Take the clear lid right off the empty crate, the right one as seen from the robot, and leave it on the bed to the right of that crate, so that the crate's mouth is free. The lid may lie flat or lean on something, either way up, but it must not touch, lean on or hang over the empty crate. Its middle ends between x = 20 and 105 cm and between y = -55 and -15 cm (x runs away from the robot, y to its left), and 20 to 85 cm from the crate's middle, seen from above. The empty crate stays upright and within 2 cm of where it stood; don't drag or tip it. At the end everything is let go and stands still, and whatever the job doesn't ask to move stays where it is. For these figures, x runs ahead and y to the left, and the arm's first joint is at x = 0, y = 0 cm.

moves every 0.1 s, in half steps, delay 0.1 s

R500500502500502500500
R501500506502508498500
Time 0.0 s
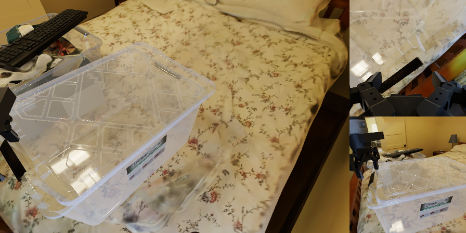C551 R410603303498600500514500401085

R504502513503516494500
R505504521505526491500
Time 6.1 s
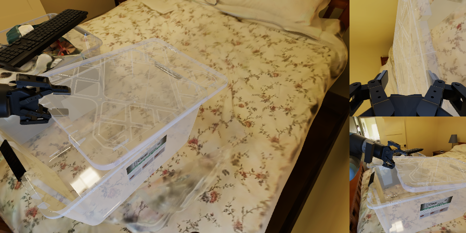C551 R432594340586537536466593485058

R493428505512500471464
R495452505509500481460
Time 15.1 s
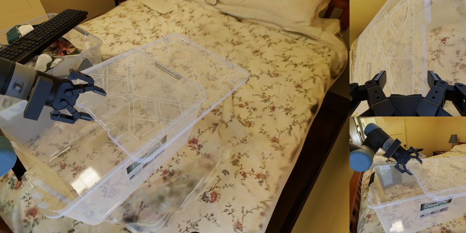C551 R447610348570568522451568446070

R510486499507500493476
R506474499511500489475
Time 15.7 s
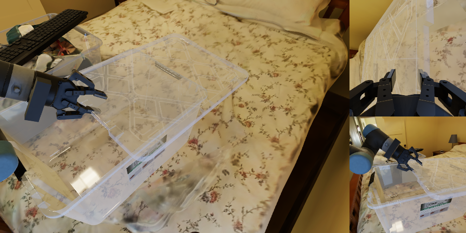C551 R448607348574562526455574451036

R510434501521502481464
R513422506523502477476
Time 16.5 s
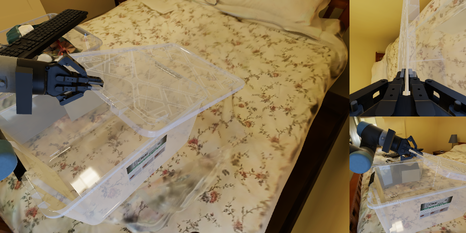C551 R451590351583543535468588466006

R506482503504500497494
R504488501
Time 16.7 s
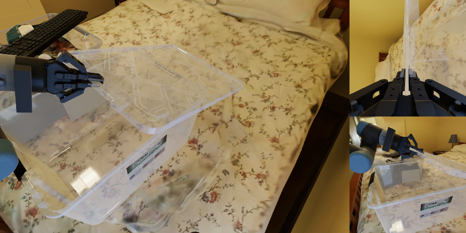C551 R452589351584542535469589467006

R504492501
R502494500
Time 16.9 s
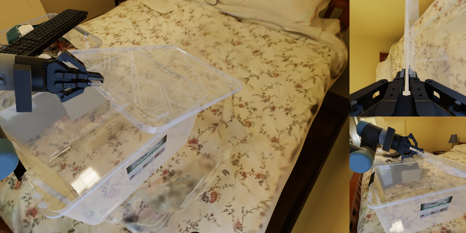C551 R452588351584542535469589467006

R502496498
hold
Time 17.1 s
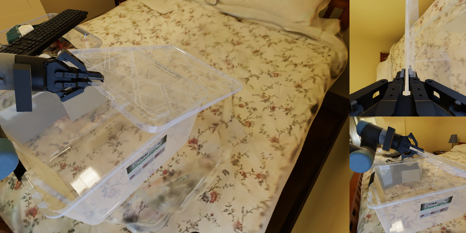C551 R452588352584541536470589467006

hold
hold
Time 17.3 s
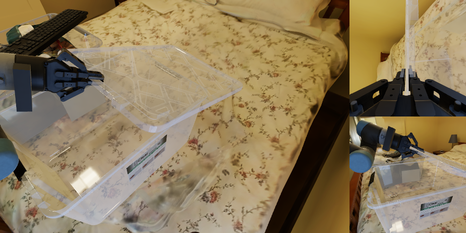C551 R452588351584541536470590468006

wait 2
R500480500500500498494
R502460498503500496494
R512432498507500493494
R523410497511500489494
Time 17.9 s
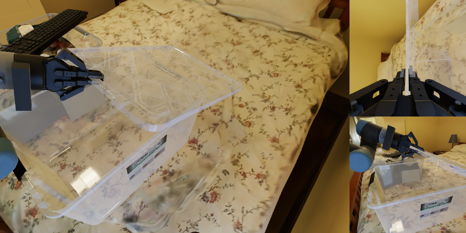C551 R453585351584540536470590468006

R537396497516500486494
R551388495520500483493
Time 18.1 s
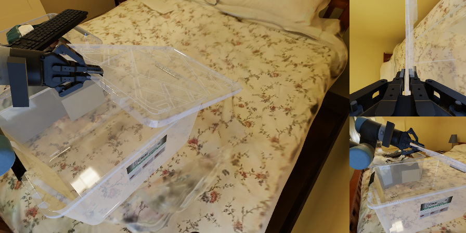C551 R454580351585538537472591470007

R543412496516500484493
R531436496512500487493
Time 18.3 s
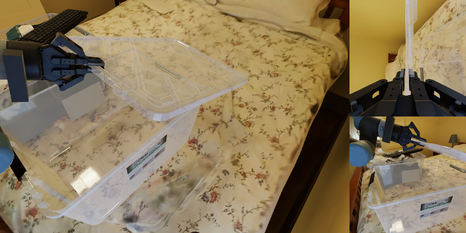C551 R457574351586533538475593474007

R518460498507500493493
R508478499504500497493
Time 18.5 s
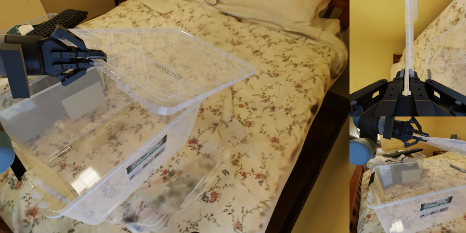C551 R459570351587531539478594476007

R504488501
R502492502
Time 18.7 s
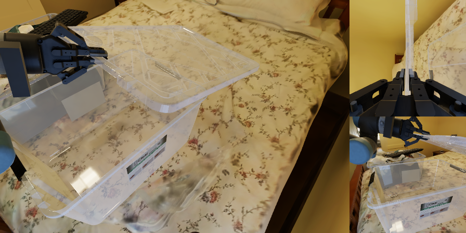C551 R459570350587530539478595476007

R500494502
R500496502
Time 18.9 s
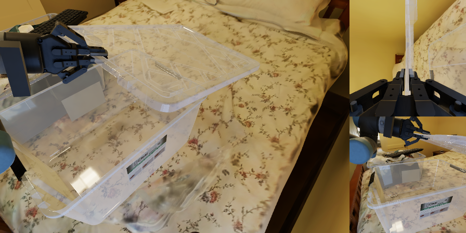C551 R460569351587530539478595477007

hold
hold
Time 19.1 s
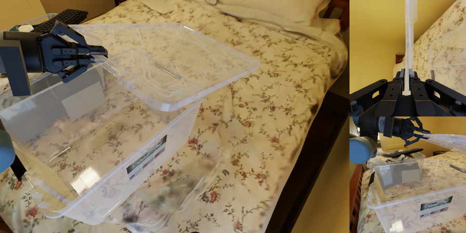C551 R460569351587529539478595477007

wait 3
R507500505
R530496516
R566492533
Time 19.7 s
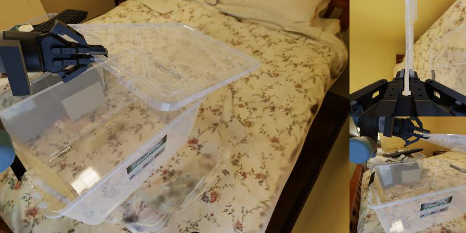C551 R460568351587529539478595477007

R612488553
R662488570502500500493
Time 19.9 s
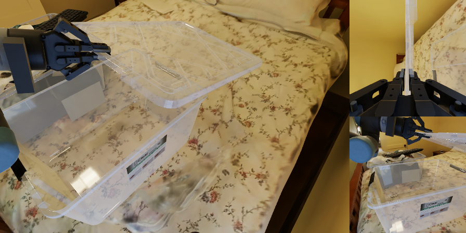C551 R464568353587529539478595478007

R709492580
R749500585
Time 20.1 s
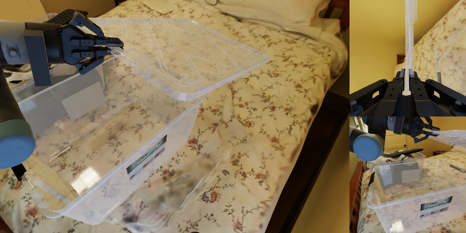C551 R474566358587529539479595478007

R703506565
R728518561
